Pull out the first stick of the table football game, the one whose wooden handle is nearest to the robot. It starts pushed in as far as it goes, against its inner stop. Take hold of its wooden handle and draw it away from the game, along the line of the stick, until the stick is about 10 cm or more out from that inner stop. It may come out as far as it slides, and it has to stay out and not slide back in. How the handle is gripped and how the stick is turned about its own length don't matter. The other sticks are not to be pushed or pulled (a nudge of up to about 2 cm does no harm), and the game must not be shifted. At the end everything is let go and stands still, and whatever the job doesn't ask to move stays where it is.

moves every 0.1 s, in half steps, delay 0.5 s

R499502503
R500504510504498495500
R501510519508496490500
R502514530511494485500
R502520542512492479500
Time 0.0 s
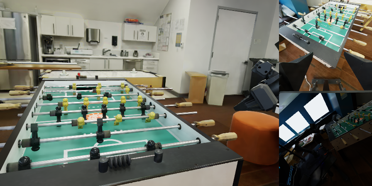C514 R578542382440565547563501578087

R505524550515490475500
R507530556515488473500
R511536561517484469500
R515538567518482466500
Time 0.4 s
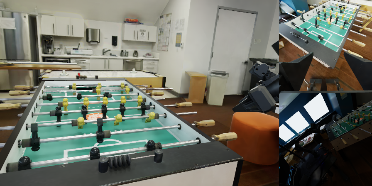C514 R578544385442566548561496579086

R517542571517482464500
R522546574514482464500
R527550574514480464500
R532554575513478462500
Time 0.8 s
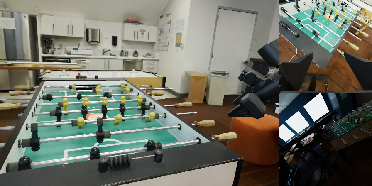C514 R579550395450571549552479583086

R536556573510476462500
R539554568508474463500
R542554564506476467500
R543554558504478468500
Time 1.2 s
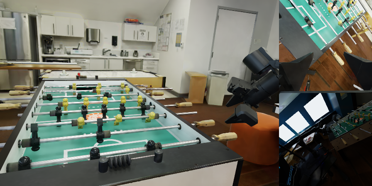C514 R584559409462577550532460586086

R542550554502478472500
R541548549502478474500
R538544541501480477500
R534538535501484480500
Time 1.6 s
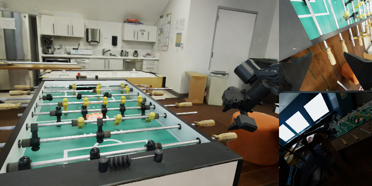C514 R591571422473583548505451587086

R528530527501486484500
R521522520500490490500
R512512511500494493500
R503504505
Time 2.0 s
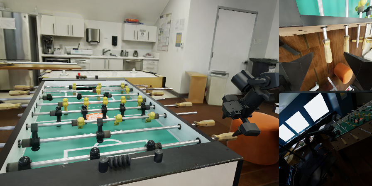C514 R600582432481587545482452586086

hold
hold
hold
hold
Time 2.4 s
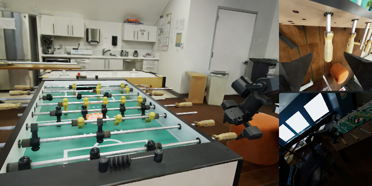C514 R605587436485589543470454584086

R506506508500500500489
R510518515498500501489
R513518518
R511518516
R507514514502500499487
R505514514500500500489
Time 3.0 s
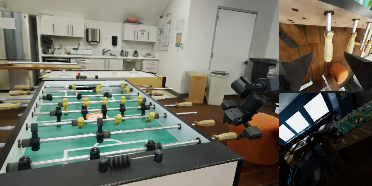C514 R605588437486589543469455584086

R504514512
R504512512
R504512509
R504510509
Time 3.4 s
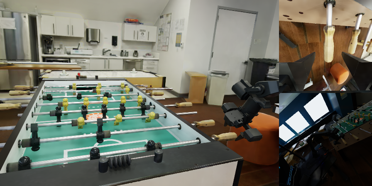C514 R608591439486589543470455584074

R502510506
R500508507502500499490
R502508506502500499490
R501508504
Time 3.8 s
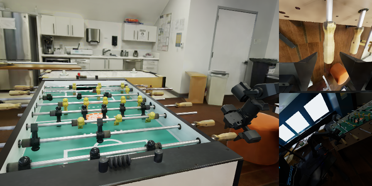C514 R609594442486589542470455584062

R501508504
R499508506
R500508507
R500508507
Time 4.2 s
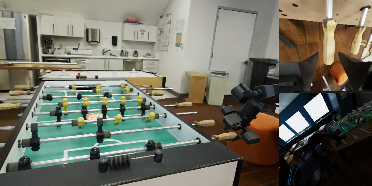C514 R609596443486589543470455584055

R499508506
R501506504
R499506506
R500506507
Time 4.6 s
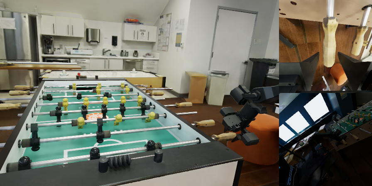C514 R609598444486589543469455584052

R502506506
R499504503501500502473
R500500500501500502473
R500500500500500500486
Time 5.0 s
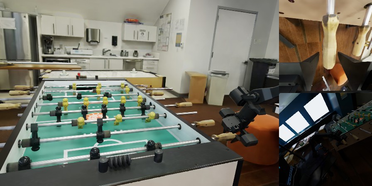C514 R609600445486589543469455584052

R498498501500500500494
R501498502500500500494
R500500500500500500494
R501498502500500500504
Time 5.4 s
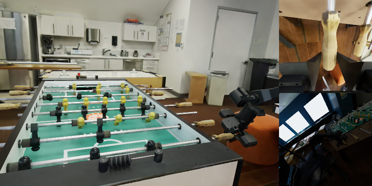C514 R609601446486589543469455584039

hold
hold
hold
R511500505
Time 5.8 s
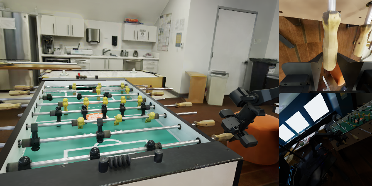C514 R609601446486589543469455584031

R523500508
R530500511
R530500511
R527498511
R530500511
